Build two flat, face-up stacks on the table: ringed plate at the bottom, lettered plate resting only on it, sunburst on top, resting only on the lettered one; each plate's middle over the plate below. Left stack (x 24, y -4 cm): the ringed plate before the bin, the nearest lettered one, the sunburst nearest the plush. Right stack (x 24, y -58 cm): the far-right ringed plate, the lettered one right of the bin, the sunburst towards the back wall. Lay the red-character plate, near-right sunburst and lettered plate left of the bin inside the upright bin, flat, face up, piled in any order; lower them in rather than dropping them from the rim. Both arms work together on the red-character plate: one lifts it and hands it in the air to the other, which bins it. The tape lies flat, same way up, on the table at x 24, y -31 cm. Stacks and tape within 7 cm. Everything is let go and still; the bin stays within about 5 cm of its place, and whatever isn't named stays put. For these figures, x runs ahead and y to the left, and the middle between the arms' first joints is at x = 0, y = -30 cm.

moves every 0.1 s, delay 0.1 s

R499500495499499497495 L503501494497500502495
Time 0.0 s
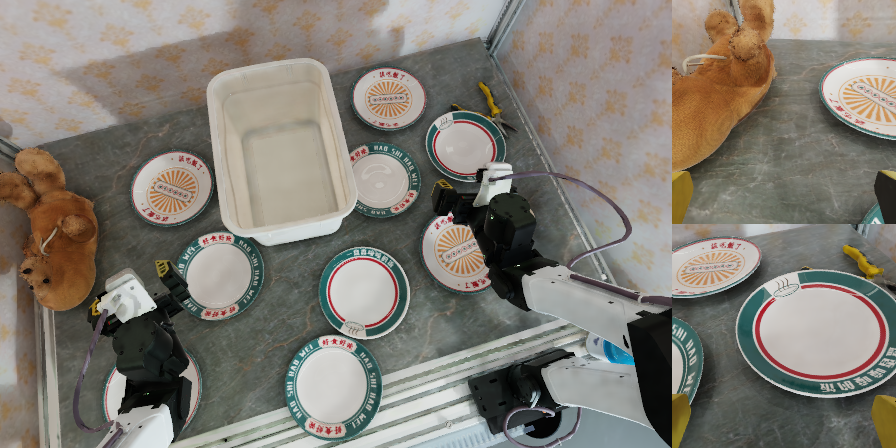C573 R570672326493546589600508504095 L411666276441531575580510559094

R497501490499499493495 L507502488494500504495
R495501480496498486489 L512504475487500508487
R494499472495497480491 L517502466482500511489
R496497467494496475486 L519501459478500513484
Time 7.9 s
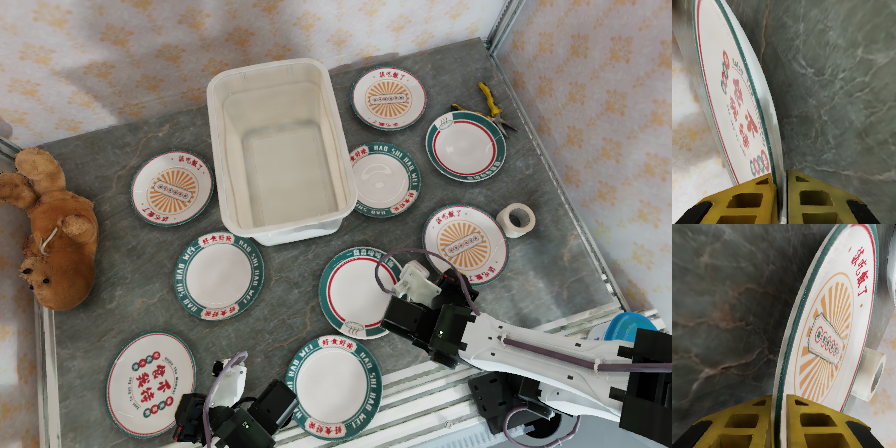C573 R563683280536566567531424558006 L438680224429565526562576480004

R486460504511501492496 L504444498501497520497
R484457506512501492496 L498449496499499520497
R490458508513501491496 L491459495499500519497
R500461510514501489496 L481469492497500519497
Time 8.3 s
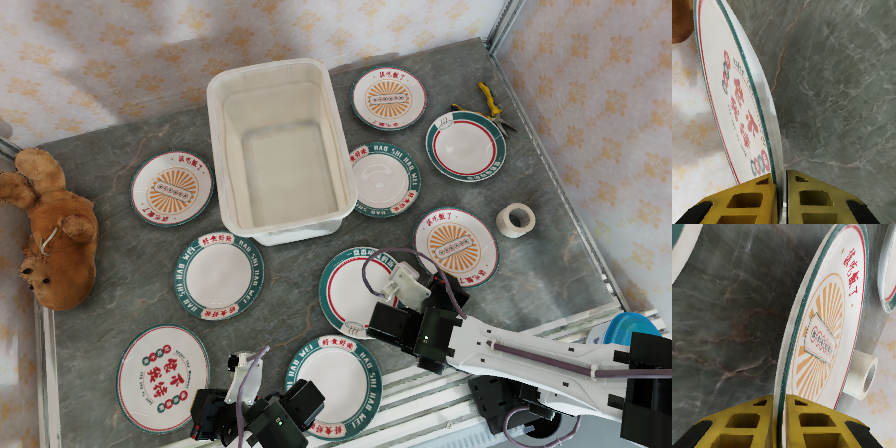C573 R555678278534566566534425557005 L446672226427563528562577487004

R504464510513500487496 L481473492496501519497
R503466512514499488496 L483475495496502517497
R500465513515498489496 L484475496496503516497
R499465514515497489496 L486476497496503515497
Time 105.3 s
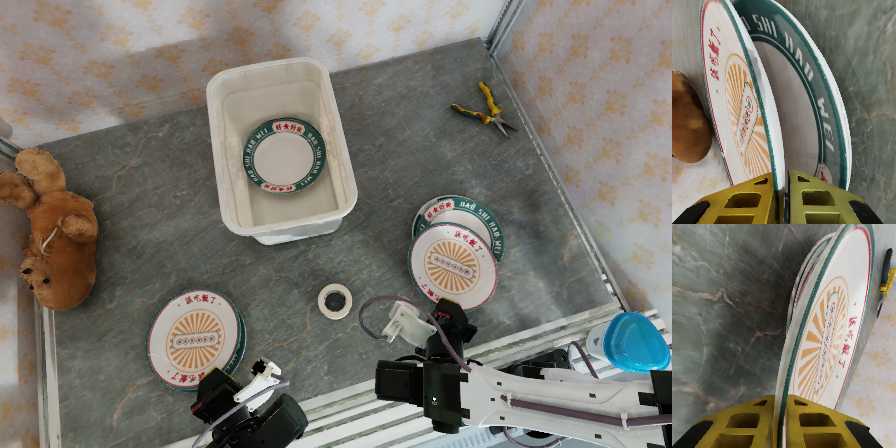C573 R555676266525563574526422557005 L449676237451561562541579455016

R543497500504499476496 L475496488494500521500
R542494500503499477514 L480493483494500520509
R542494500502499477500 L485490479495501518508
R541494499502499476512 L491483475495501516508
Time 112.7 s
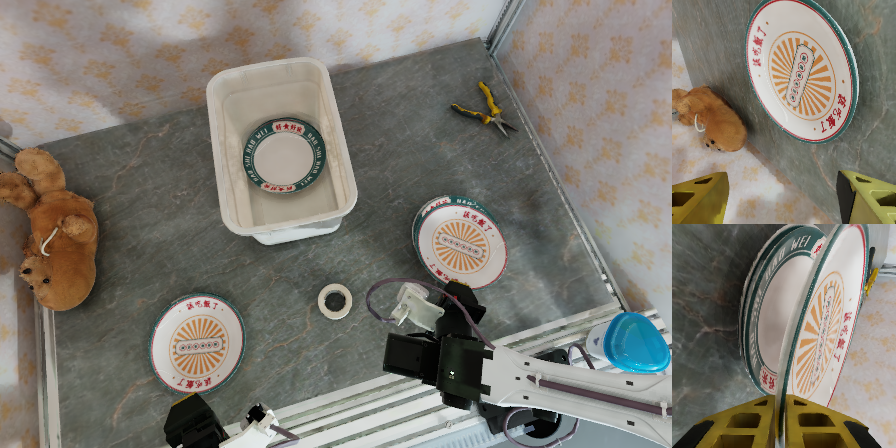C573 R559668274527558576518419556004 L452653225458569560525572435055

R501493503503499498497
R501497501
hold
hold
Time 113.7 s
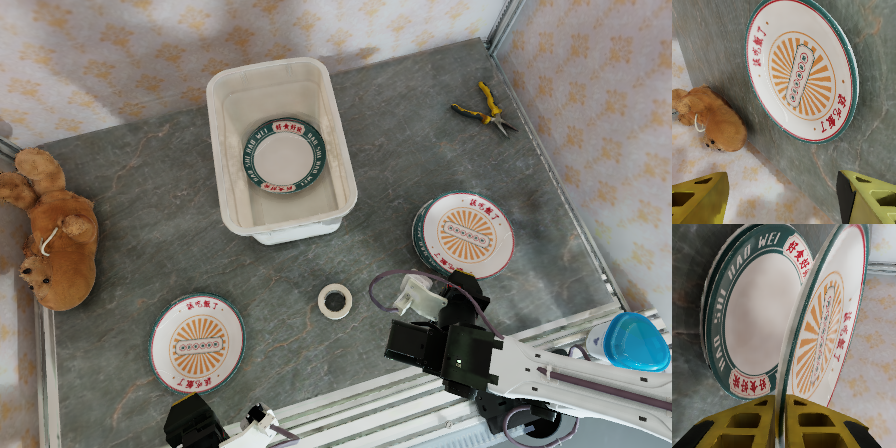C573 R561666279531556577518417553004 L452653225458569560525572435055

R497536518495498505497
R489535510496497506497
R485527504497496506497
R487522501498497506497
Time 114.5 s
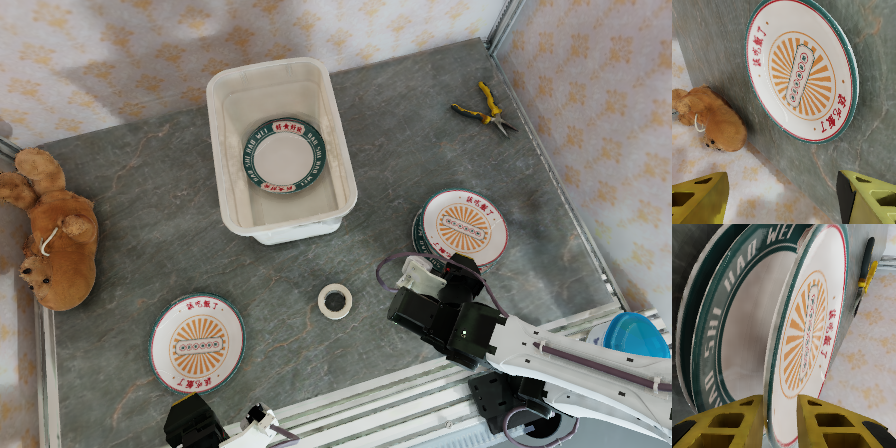C573 R563674285531558575519418555017 L452653225458569560525572435055

R495515497497499504491
R496512497497499504500
R496507498497499504500
R496504499498499503500
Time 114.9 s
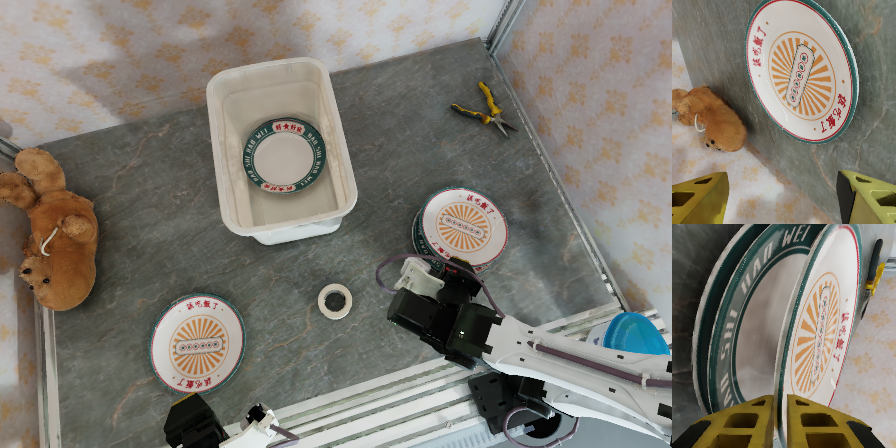C573 R562677285530560575520420556006 L452653225458569560525572435055

R497502499
R499500498499500501513
R500499497499500500513
R498497491499500499515
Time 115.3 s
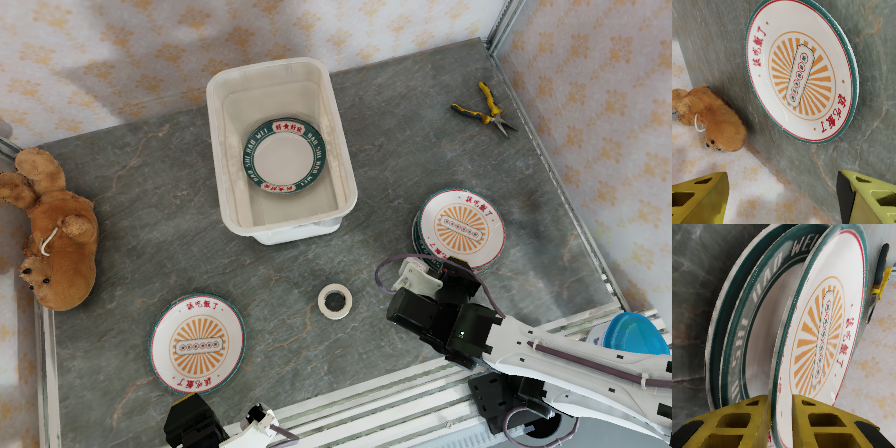C573 R561677285528561574522421557015 L452653225458569560525572435055

R497495485500501499508
R496490478500501498508
R496484475499503497500
R498467479496504499500
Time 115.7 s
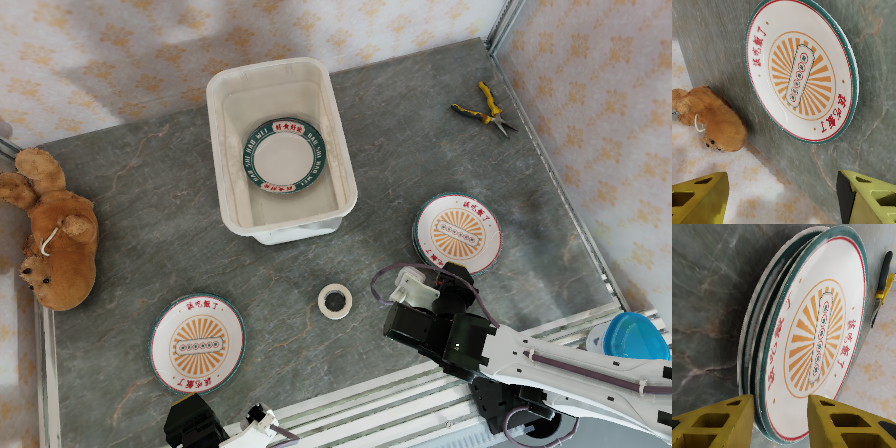C573 R558677280525562574521422558029 L452653225458569560525572435055

R504454484493505500500
R510449492489504501500
R513450497486501502500
R517463508483497500494
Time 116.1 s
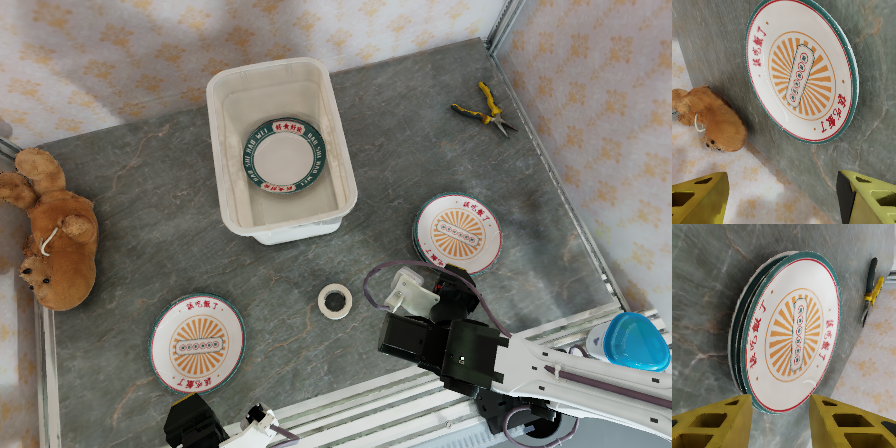C573 R555662277521567571529426561030 L452653225458569560525572435055

R519474516480493498494
R517487525479489498491
R510493530479485500494
R503496532481483502500
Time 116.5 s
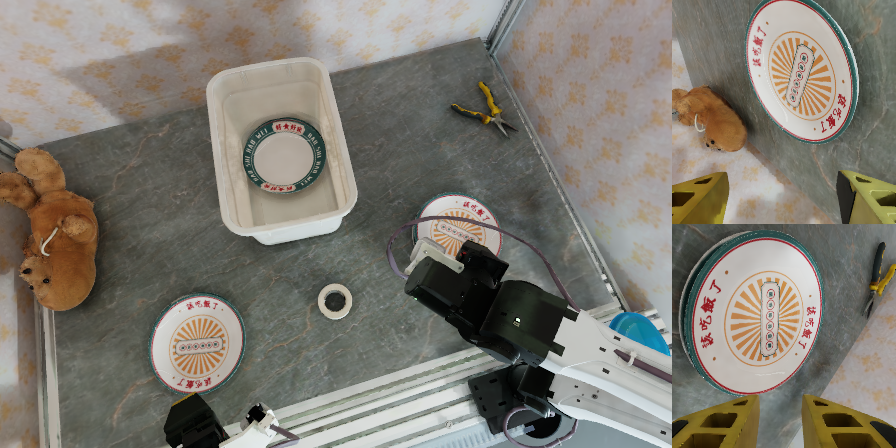C573 R562656285523577560529436571021 L452653225458569560525572435055

R496495537483481505494
R493496541484481507495
R493497542484481507500
R493497543484481508495
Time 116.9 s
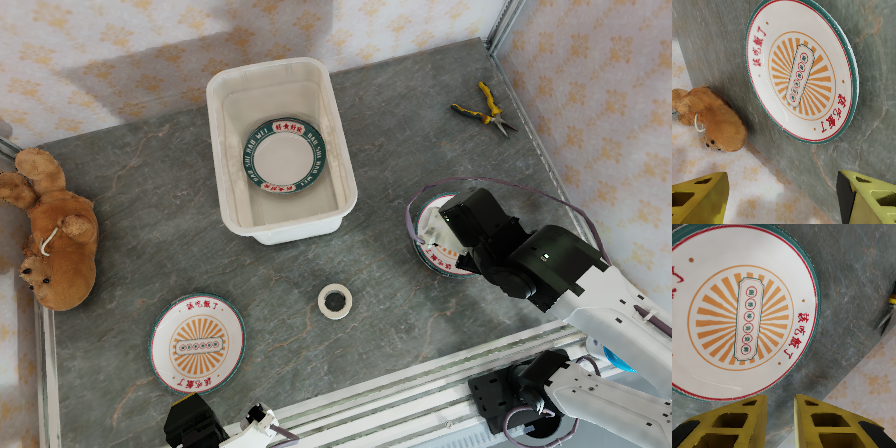C573 R567656299517587545522452585014 L452653225458569560525572435055

R493497543485481508495
R495498541485482508500
R496504537483484507500
R497510533481485506500
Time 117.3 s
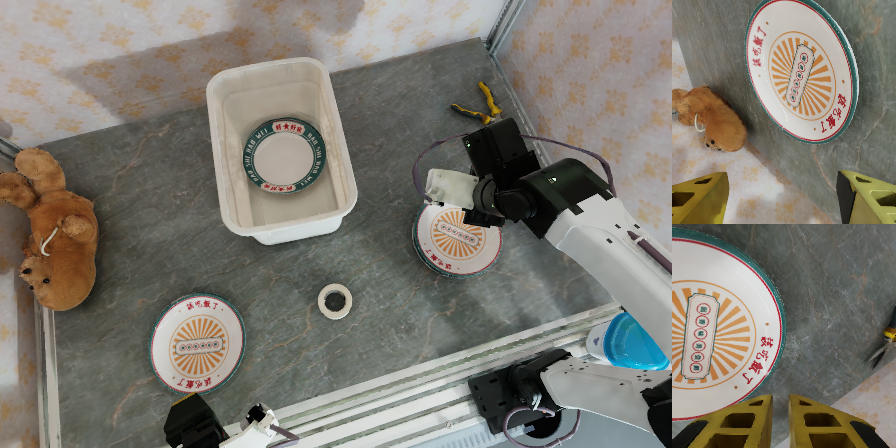C573 R567656316509593536514463592009 L452653225458569560525572435055

R498514528481486506500
R499522521481488505500
R498524515482490505500
R497525510484492505500
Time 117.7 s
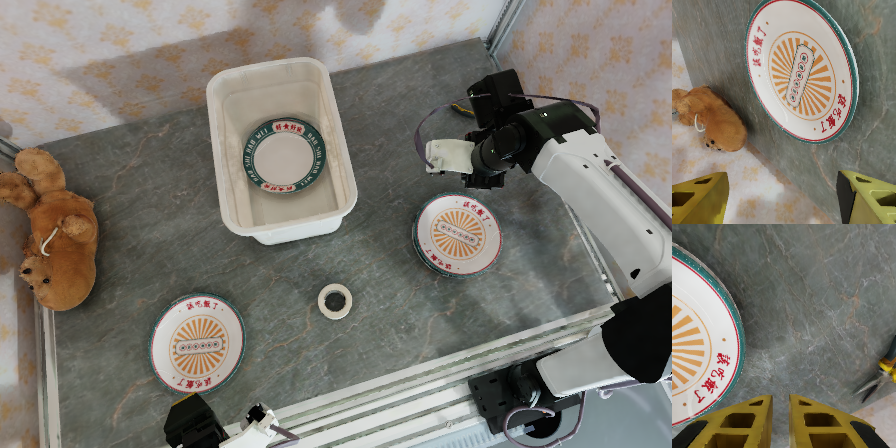C573 R568662328505597523506476597009 L452653225458569560525572435055

R496522507485494505500
R496513500488496505500
R496510498490497505500
R496510496491498504500
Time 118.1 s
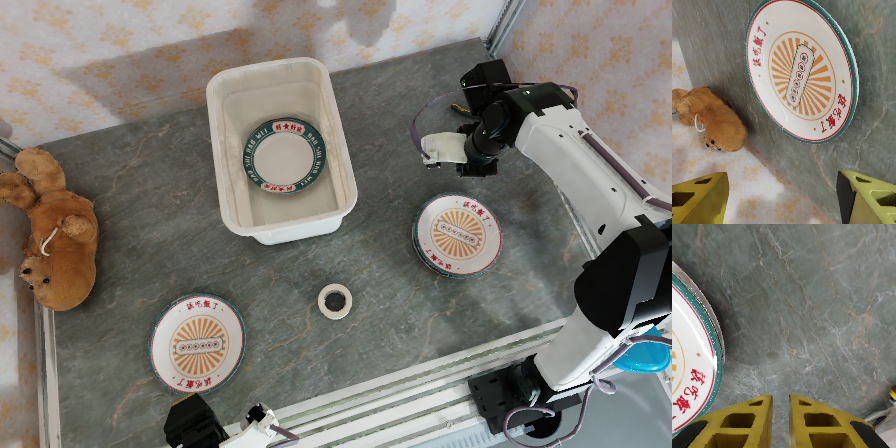C573 R568668332504599516503484599009 L452653225458569560525572435055

R496512497491498504500
R496513497491499504500
R497512496491499504500
R497510496492499504500
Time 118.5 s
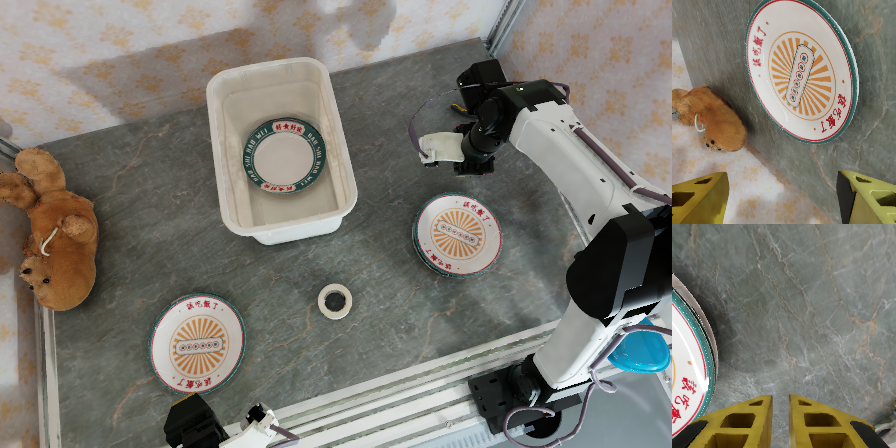C573 R568671334504599513502487599009 L452653225458569560525572435055

R497509496492499504500
R497510496492499504500
R496508494493499504500
R496505493493500504500
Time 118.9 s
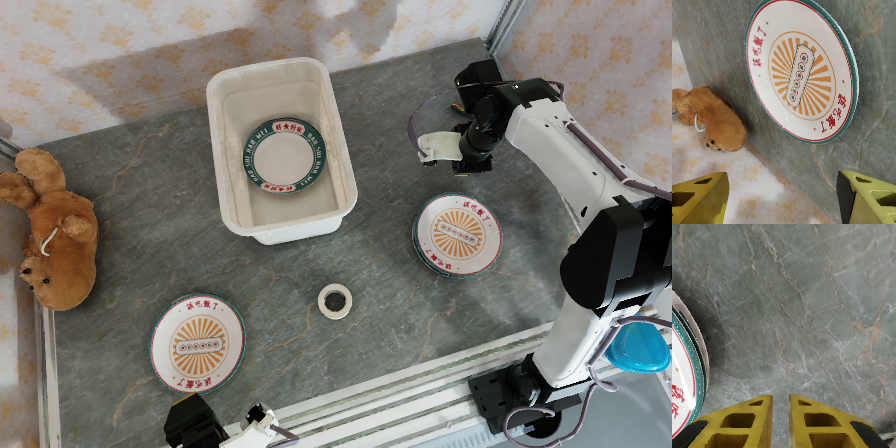C573 R568673335504599511501489599009 L452653225458569560525572435055

R496503492494500504500
R496503492494500504500
R496503492494500504500
R496503492494500504500
R497503493494500504500
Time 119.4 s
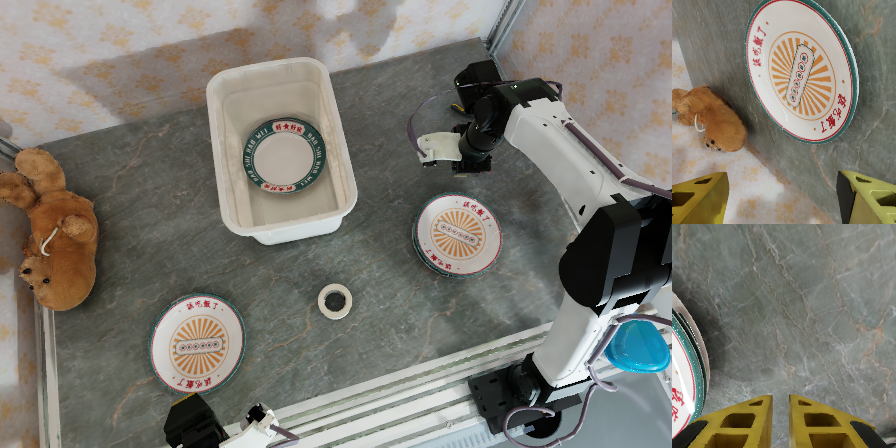C573 R567673334503600509502491600009 L452653225458569560525572435055

R498502494496500503500
R499501496497500502500
R500500498
hold
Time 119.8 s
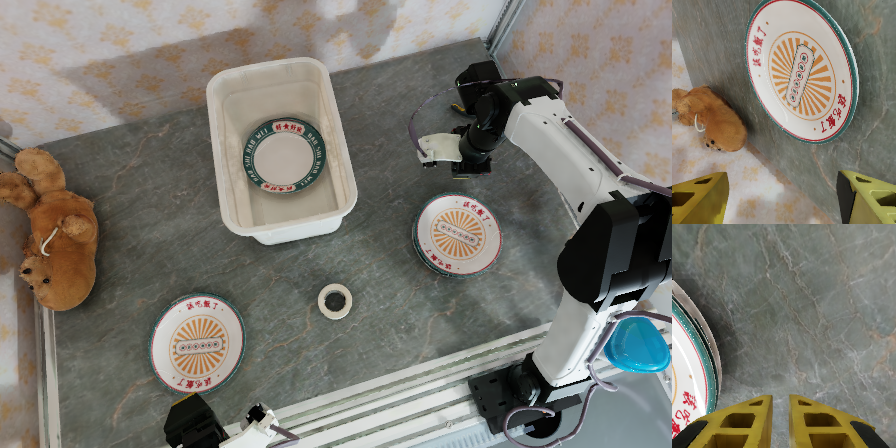C573 R567674333500600505502495600009 L452653225458569560525572435055

hold
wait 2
R500511501
R500521501
R499533500
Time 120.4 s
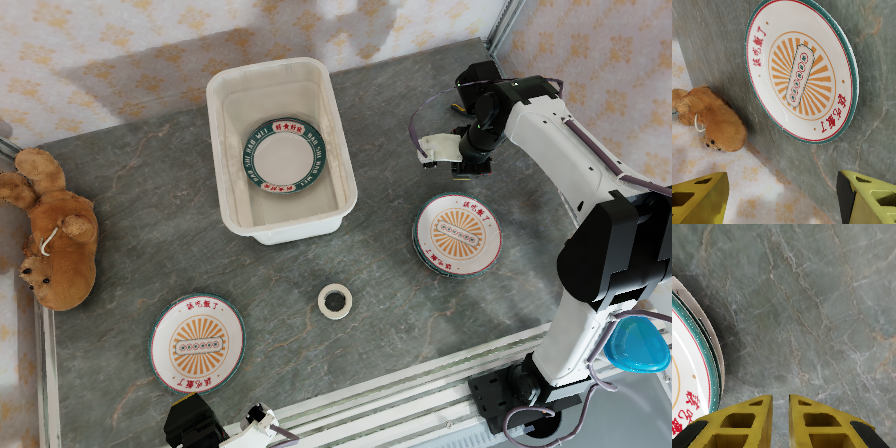C573 R567675333500600505502495600009 L452653225458569560525572435055

R499542500
R498538495
R497529492503500500500
R496515489504500500500
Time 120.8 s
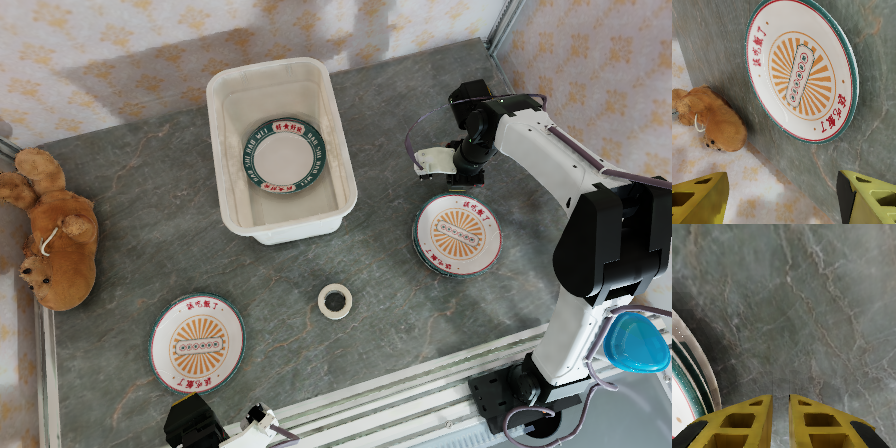C573 R568686330501600502502498600008 L452653225458569560525572435055

R497506484504500500500
R498500477
R497496472
R496497468
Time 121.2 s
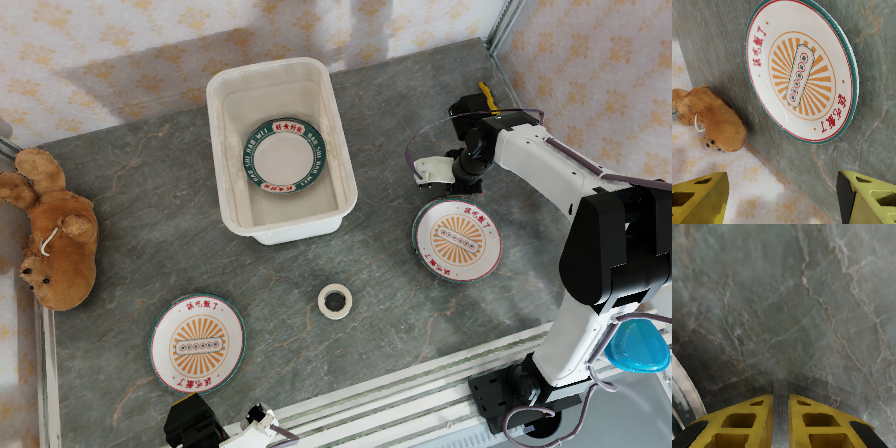C573 R568688328500600506502494600008 L452653225458569560525572435055

R495497467
R496498466
R496498466
R497498466
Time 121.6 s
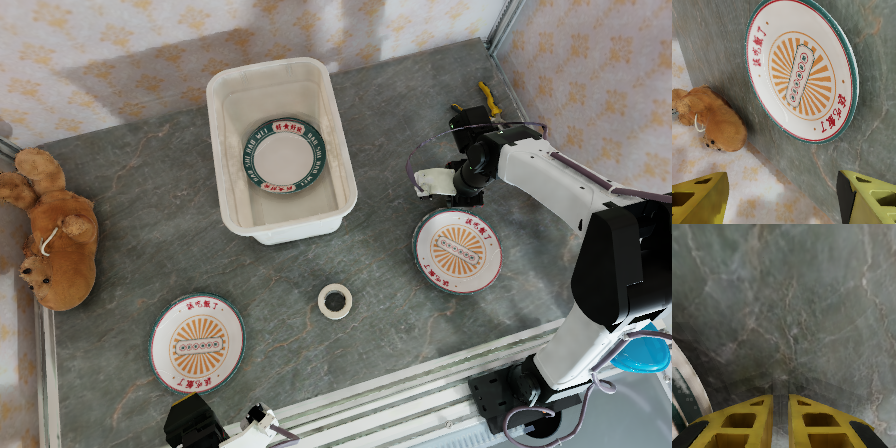C573 R568688321500600507501493600008 L452653225458569560525572435055

R497498466
R497498473
R498498480
R499497494
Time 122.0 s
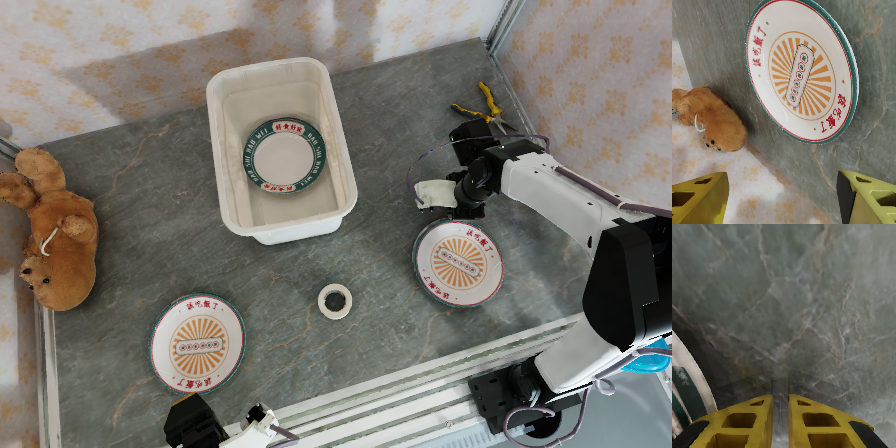C573 R567688316500600507501493600008 L452653225458569560525572435055

R500495503
R500490512
R500486520
R500475515
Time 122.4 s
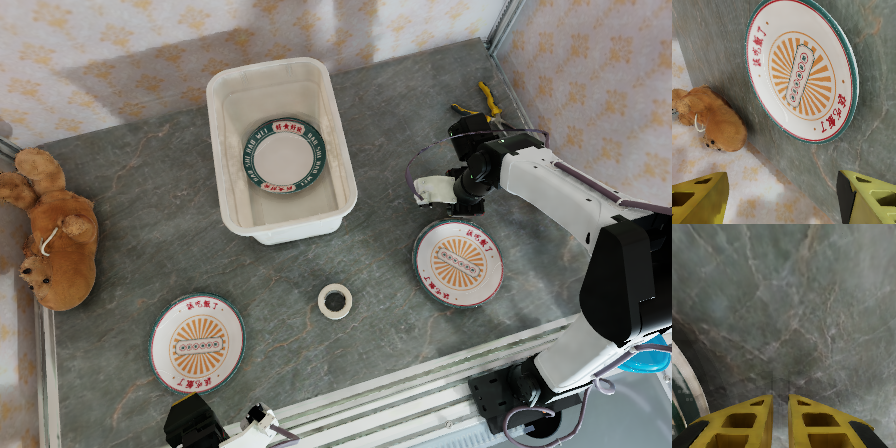C573 R566685320500600506501494600008 L452653225458569560525572435055

R502465507
R503451499502500499530
R503440496506500499530
R503438493510500499540
